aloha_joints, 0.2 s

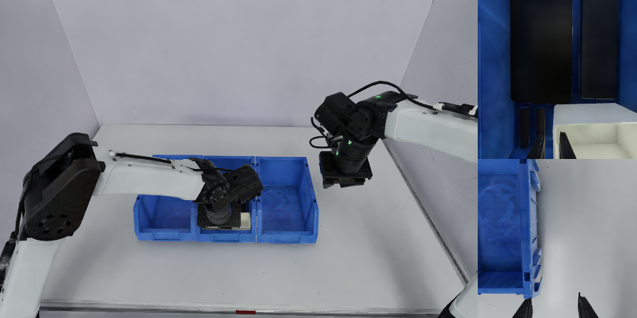R joints 33 96 84 -65 8 32, 310 -227 175, 25 1 -97, 1 -100 0, 39. L joints -58 123 90 -45 -21 -57, 289 47 52, 40 2 -92, 1 -100 -2, 14. Camera -179 -6 675, 76 1 -66, 2 -100 0
[-1.016, 2.145, 1.575, -0.785, -0.360, -0.987, 0.15, 0.577, 1.674, 1.466, -1.136, 0.137, 0.551, 0.41]

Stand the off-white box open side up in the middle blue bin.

[-1.014, 2.138, 1.567, -0.766, -0.354, -0.986, 0.15, 0.577, 1.674, 1.466, -1.136, 0.137, 0.551, 0.42]
